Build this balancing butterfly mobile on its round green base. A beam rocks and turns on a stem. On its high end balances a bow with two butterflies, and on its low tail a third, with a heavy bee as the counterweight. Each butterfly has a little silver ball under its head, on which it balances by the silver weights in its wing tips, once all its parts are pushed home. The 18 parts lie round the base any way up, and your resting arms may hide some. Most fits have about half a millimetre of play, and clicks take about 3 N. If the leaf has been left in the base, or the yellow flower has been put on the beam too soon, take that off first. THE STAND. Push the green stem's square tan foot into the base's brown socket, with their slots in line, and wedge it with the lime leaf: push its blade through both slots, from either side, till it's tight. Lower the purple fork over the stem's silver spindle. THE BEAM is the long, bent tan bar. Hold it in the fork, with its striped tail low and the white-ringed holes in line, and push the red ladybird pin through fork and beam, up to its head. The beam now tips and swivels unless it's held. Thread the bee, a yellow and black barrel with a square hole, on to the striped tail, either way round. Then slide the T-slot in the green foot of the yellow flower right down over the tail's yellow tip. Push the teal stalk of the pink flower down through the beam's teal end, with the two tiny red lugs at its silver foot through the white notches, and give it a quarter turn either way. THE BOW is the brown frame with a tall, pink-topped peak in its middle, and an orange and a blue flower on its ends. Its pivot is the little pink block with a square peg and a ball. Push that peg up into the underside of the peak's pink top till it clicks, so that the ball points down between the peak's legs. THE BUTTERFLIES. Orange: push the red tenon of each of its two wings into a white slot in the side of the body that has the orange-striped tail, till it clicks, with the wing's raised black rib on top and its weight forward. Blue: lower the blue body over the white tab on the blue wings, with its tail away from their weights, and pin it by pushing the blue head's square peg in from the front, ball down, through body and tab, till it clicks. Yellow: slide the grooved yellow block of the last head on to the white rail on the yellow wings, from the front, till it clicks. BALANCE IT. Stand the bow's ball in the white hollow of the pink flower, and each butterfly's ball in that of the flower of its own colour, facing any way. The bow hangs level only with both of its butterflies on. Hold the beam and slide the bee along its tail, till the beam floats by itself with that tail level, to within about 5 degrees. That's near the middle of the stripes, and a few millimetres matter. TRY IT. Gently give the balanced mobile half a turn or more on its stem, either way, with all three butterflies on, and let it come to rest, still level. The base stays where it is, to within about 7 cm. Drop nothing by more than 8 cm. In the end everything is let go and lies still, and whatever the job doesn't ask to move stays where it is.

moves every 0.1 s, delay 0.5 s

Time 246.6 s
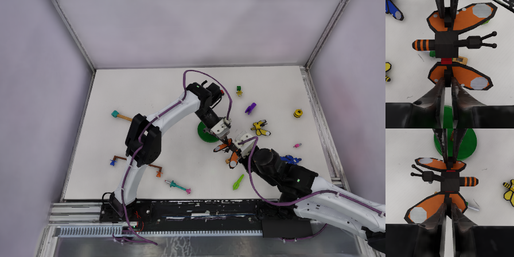C561 R535701336451549572575481564007 L527707349561556444424520438008

R498498501
R499498501
R499498501
R499498501
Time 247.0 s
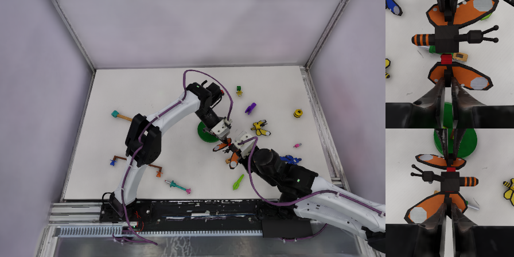C561 R536701336451550572574480564007 L527708350560558445424519438008

R499498501
R499498501
hold
hold
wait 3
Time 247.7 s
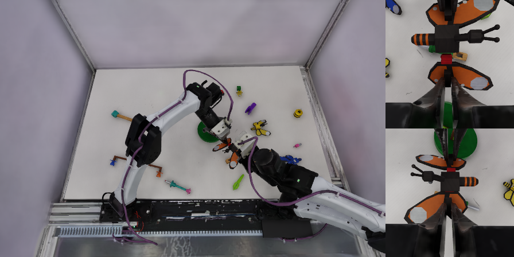C561 R535701336451549572575481564007 L527708350560558445424519438008

R501501501
R501502502
R501502503
R501503503
R501504503
R502504502
R502505502
R502506502
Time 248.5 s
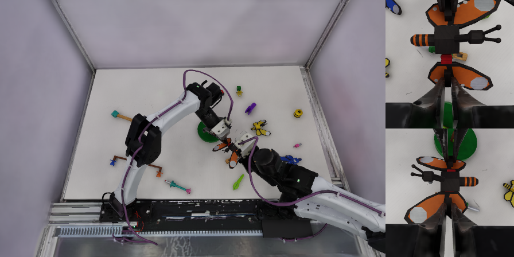C561 R535700336450548572575481564007 L527708350560558445424519438008

R502506502
R503506501
R502506500
R502506500
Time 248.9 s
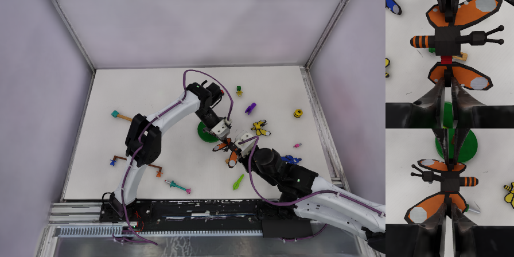C561 R535700336450547572575482564007 L527708350560558445424519438008

R501505500
R501504500
R500502499
hold
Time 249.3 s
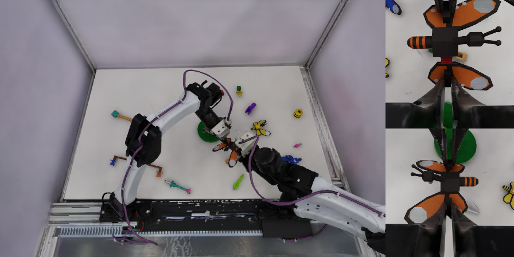C561 R535700337450547573575481564007 L526708350560558445424519438008

hold
hold
R501501499
R501502499
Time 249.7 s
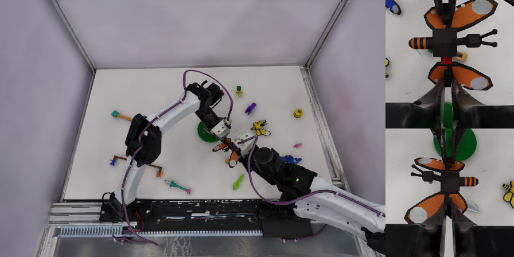C561 R535701337451548572575481564007 L526708350560558445424519438008

R501502499
hold
hold
hold
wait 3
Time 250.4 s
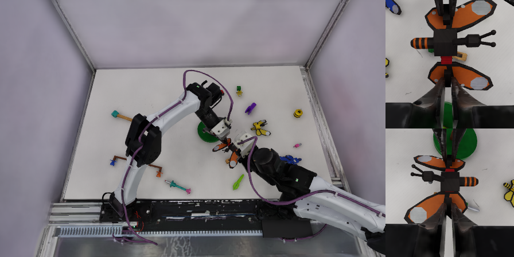C561 R535702337451549572574480564007 L526708350560558445424519438008

hold
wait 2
R500500501
R499501502
R498502502
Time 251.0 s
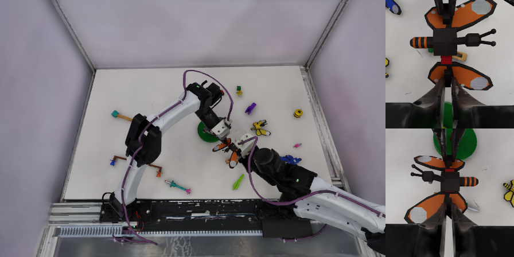C561 R535702337451548572575481564007 L526708350560558445424519438008

R497502503
R497502504
R497502504
R498502503
R498501502
R499501502
R499501502
R499501502
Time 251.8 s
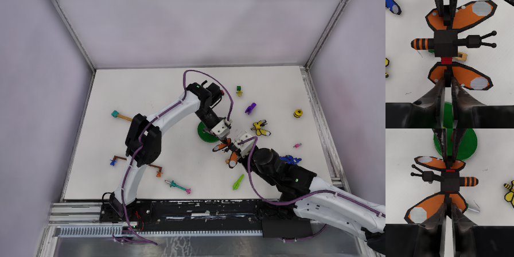C561 R535702337451548572575481564007 L526708350560558445424519438008

hold
hold
hold
hold
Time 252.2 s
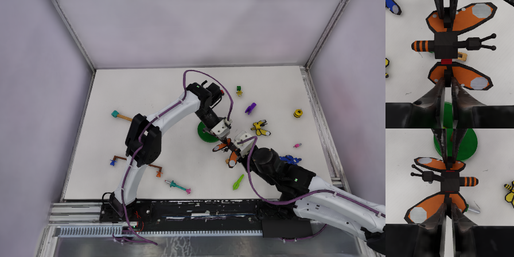C561 R535702337451548572575481564007 L526708350560558445424519438008

L500498499503500500493
L501497497505501501493
L502495496505500501493
R500498500 L504489496505500500493
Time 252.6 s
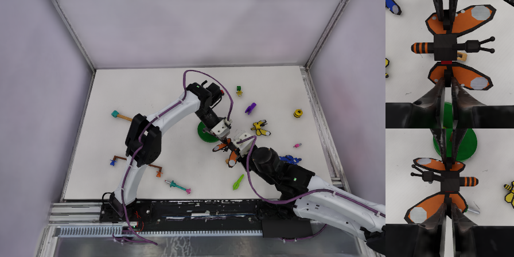C561 R535702338451549572575481564007 L526708349560558445424519438008

R500497501 L505487495505500500493
R500496501 L505484494505501499493
R499496501 L506483493506501499493
R499495501 L507481492506501498493
R499495501 L507481492506502498493
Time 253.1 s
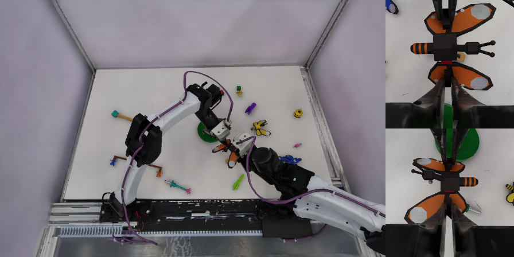C561 R535703337451550571574481565007 L526709349559558445424517437008

R499495501 L506481492506502497493
R499495501 L506481492505502497493
R499495501 L506481492505502497493
R499495501 L506481492505502497493
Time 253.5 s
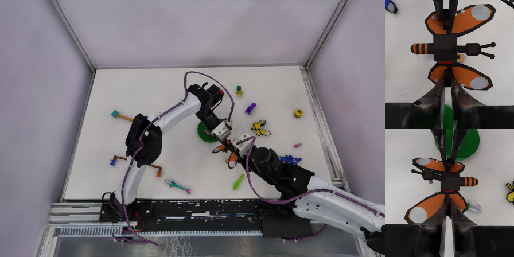C561 R535704337451550571574481565007 L527710349559559445425516436008

R499495501 L506481492505502497493
R499495501 L506482493504502497493
R499496501 L506484493502502496493
R499498501 L504491496
L504493495498501497493
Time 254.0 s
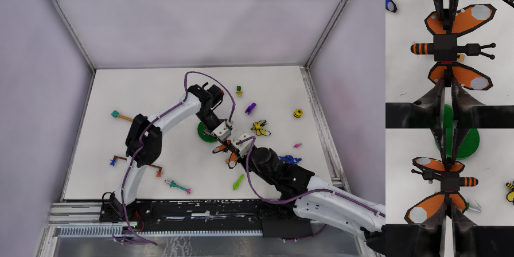C561 R535704337451550571574481565007 L527710349559560446425516436007

L504493495498501497494
L504493495498501497494
R499500500500500500514 L503496497499501498493
R499500500500500500511 L501498498499500499493
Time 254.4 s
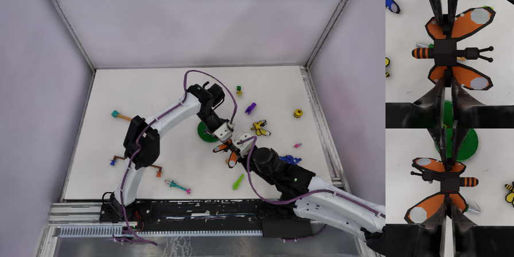C561 R535703337450549572574481564007 L527707348558563448424520438007

R500500500500500500510 L500499499
R502503499 L495503507
R503504499 L495503509
R502504498 L495503509
R502504499 L495503509
R502504498 L495503509
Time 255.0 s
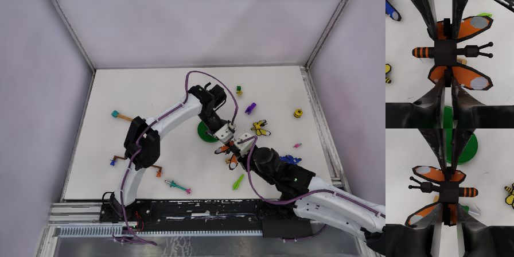C561 R534701338449547572575482564018 L529706345558562447423520440007

R503504499 L495503509
R503503499 L495503508
R503503499 L495503508
R502503499 L496503506
R502503498 L496503505
R502503498 L496503505
R502503498 L497504504
R501502500 L498504502
L499504501
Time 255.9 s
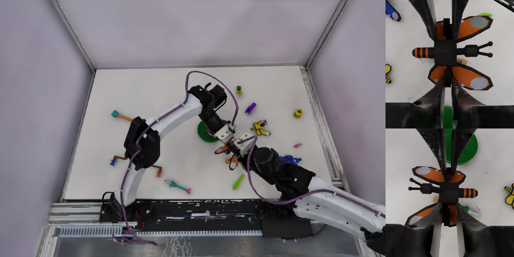C561 R534701338450547573575481564018 L529706346559561447423521439008

L499504501
L499503502
L499502502
L499502502
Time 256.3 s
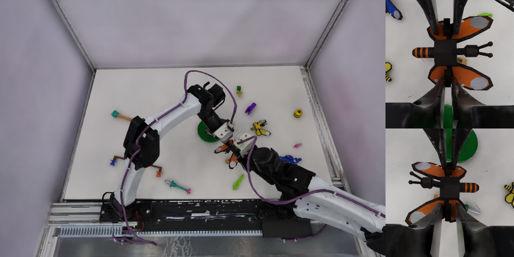C561 R535702338450549572574481564018 L528706347559560447424520438008

L499502502
L499502501
L500502501
L499502501
L499502501
L500502501
L500502501
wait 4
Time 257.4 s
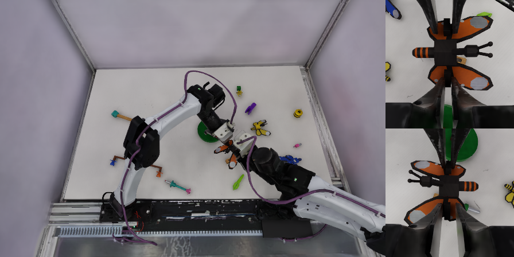C561 R535703337451549572574481564018 L528706347559561447424520438008

hold
hold
hold
R504492492
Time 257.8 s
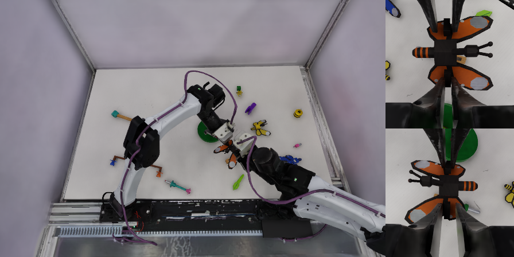C561 R535702338450548572574481564018 L528706347559562447424520438008

R507484485499500499500 L500500499
R510480482 L500500500
R511478482 L499500500
R512490488498503498500 L488503509498495501493
R512501493497503497500 L476506518497489502493
R510505496497503497500 L477506518497489502493
R508504497498502497500 L472501524497486502493
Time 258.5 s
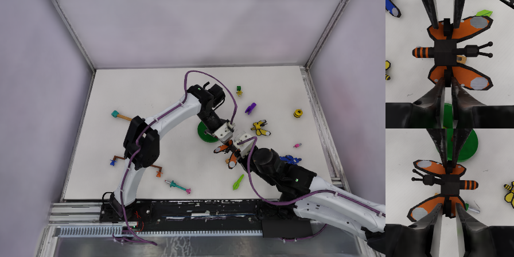C561 R534698335449547572573481565018 L528706347559562447424520438008

R507502498 L473495527499485501493
R506501498 L469497525498484502493
R505500498 L464500528497482503493
R503499499 L463502531497481504493
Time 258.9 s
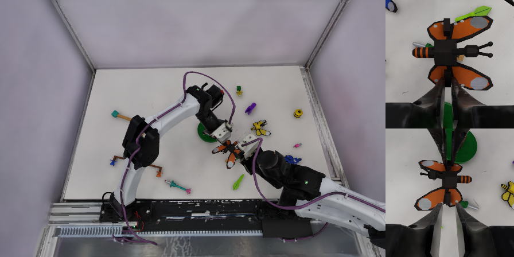C561 R536695333449548572574481565018 L522711351560562449428515433008

R501498499 L465502529497482504493
L464503528497482504493
L464503528497482504493
L464502527497482504493
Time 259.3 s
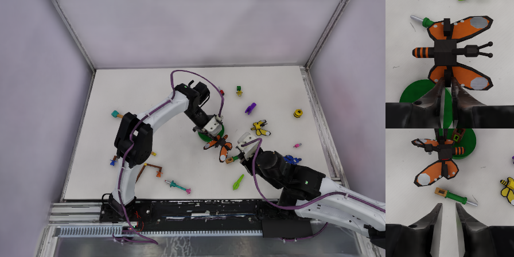C561 R537696333451550572574480564018 L514712357565562456436513424008

L464502528497482504493
L463503528497482504493
L464503527497482504493
L463504527496482504493
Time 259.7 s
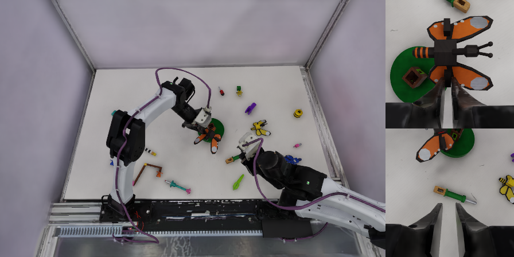C561 R538696332452549572575480564018 L503715366569563465450508414008

L462505527496481505493
L463506526495482505493
L462508527495481505493
L462510528494481505493
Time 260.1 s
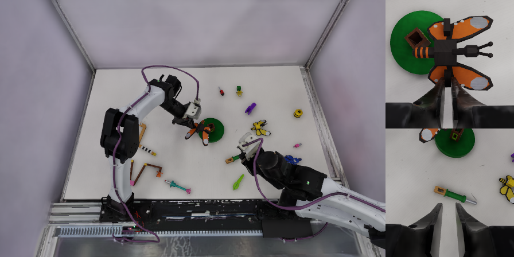C561 R538696332451549572575480564018 L491717376572565477466504406008

L464512528495482505493
L463514530494481505493
L463515532494481505493
L464513533495481504493
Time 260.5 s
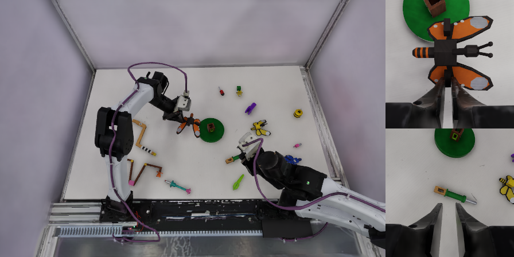C561 R538696332451549572575480564018 L481718383573567486481501402008

L463512534495481504493
L462512533495481505493
L464512532495481505493
L465513529495482504493
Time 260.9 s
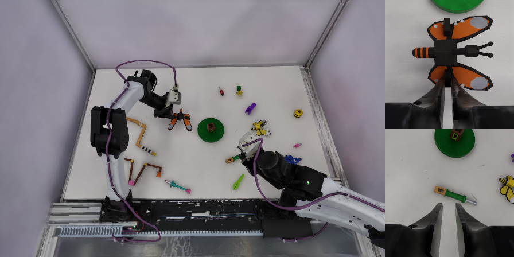C561 R538696332451549572575480564018 L470721389572570495497495400008

L469514525495484504493
L474513523496486503493
L478512520497488503493
L483509516498491502493
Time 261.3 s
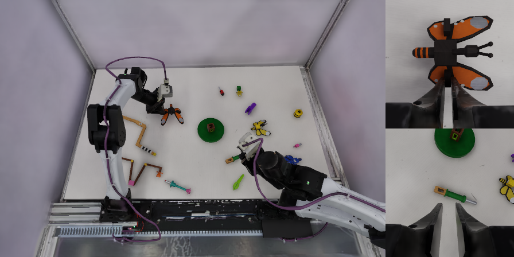C561 R538696332451549572574480564018 L458724399568573505516492402008

L489510512498493501493
L493511510499495501493
L495513508499496501493
L495515507499497501493
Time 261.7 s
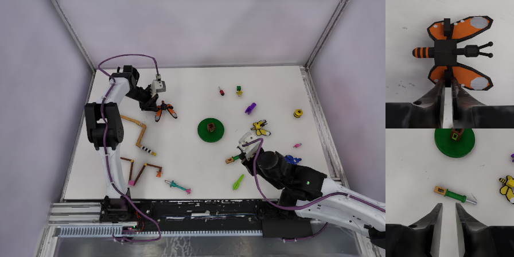C561 R538696332451549572574480564018 L452727404566575510527489404008

L496517505499497501493
L496518504498497500493
L496518502498497500493
L496516500497497500493
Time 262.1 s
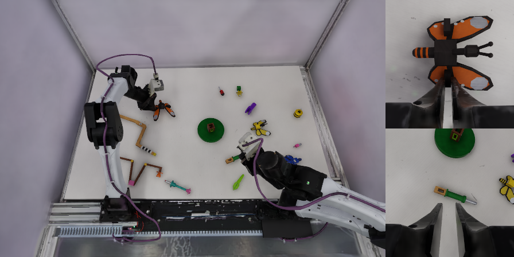C561 R538696332451549572575480564018 L450729406565575512530489405008

L496515499497497500493
L496513499497497500493
L496512499497498500493
L496511499496498500493
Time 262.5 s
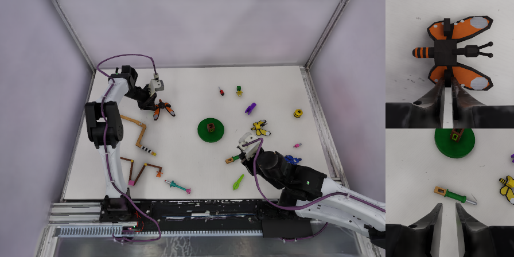C561 R538696332451549572575480564018 L450730407564575514531491405008

L496511499496498500493
L496510499497498500493
L497505500
hold
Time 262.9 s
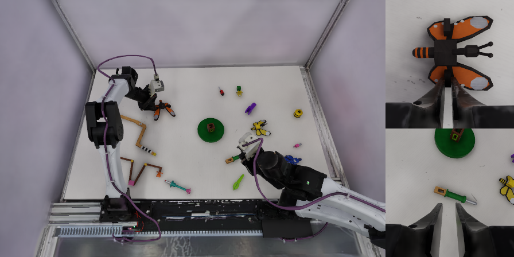C561 R538696332451549572575480564018 L450731407564575514531491405008

L500498501
L500498501
L500498501
L500498501
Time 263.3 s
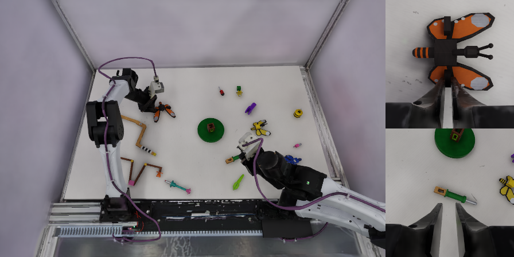C561 R538696332451549572575480564018 L449734407564576512532488406008

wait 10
L501501500
L501503501501499500493
L501504500
L501505499
L501504497
L502502498
L502502497
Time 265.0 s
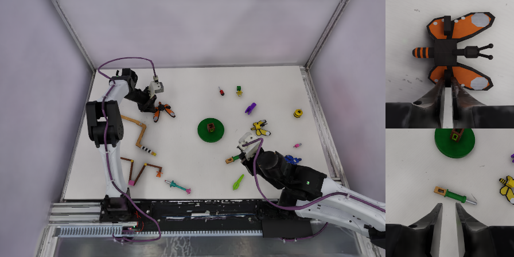C561 R538696332451549572575480564018 L449734407564576513533489406008

L502501497
L501501496
L501501496
L501501496
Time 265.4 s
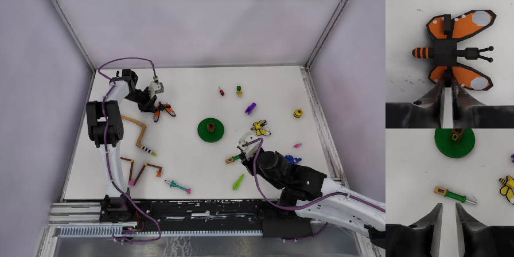C561 R538696332451549572575480564018 L449735408564576514533490406008

L501500497
L501500497
L501500497
L501500497
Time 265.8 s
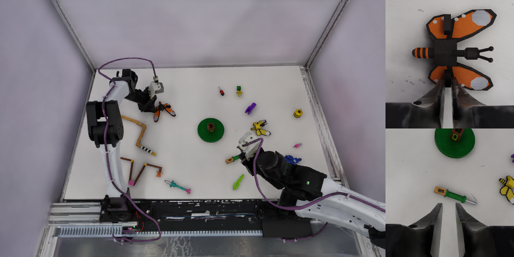C561 R538696332451549572575480564018 L449735408564576514533490406008

L501500497
L501500498
hold
hold
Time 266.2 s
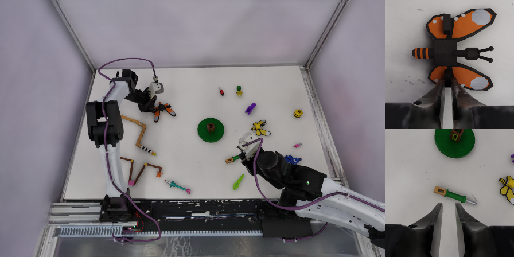C561 R538696332451549572575480564018 L449735408564575515534490406008

L501500499499500500514
L501500499499500500512
L500500499500500500511
hold
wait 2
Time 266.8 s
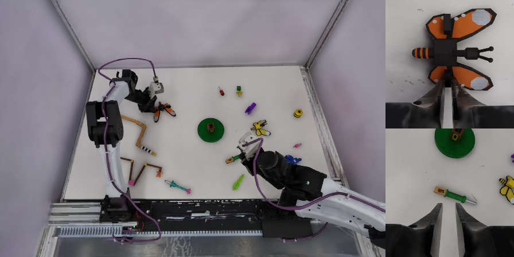C561 R538696332451549572575480564018 L449736408564575515534489407013

hold
R509505504499508502515 L494493500
R518509508498516503515 L487486499
R527513511497523504512 L481481489502503503509
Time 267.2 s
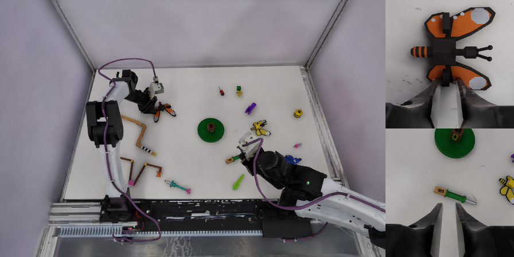C561 R538696332451549572575480564018 L449736407564576514534489407019

R533518513496528504500 L474476481503505506509
R538521513496531503500 L474476471506509511507
R541523513495532502500 L477481463506512514500
R542524512495533502500 L479489457506515516500
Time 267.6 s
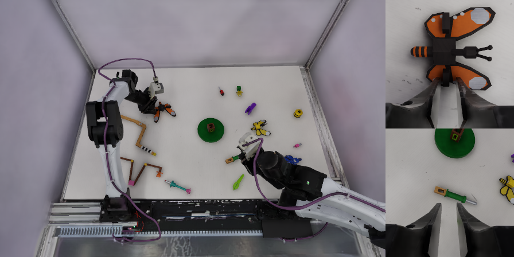C561 R538696333452549573576482562032 L448736407564576514534488407019

R542525512495533502500 L479495457506515517500
R542526511495533502500 L478498458506516518500
R542526510495532501500 L478498459506516519500
R542526510495532501500 L478496462507516519500
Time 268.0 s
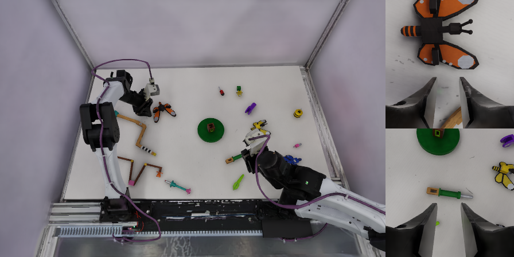C561 R545699337469549582591489541032 L442729397558580512529493405028

R542525509495532501500 L478497462507516519500
R542524508495531502500 L479497462507516519500
R541523507495531502500 L479497464507517519500
R532519503497523500500 L484498479506513515500
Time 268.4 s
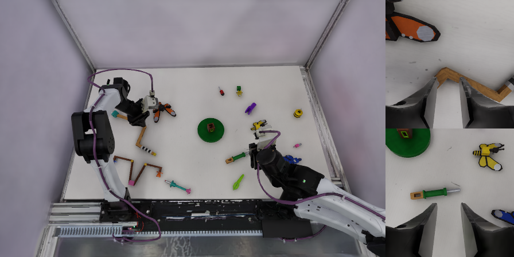C561 R554703341490551586599495514032 L437728381547588507518499402028

R531517502497523500500 L484498479505513515500
R532518503497524501500 L483499476505513515500
R529516502497520500500 L487501478503511513500
R532516503497523500500 L485498475504512514500
